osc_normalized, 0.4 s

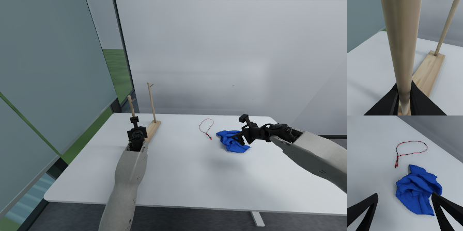R 619 -315 198, 70 25 -67, 52 -82 24, 89. L 681 296 163, 86 33 -38, 36 -93 -1, 15. Base. Camera 153 61 654, 81 0 -58, 0 -100 0

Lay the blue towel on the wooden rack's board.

[0.000, 0.000, 0.000, 0.000, 0.000, 0.000, -0.98, 0.010, -0.016, 0.163, 0.003, -0.004, -0.011, 1.00, 0.000, 0.000, 0.000]
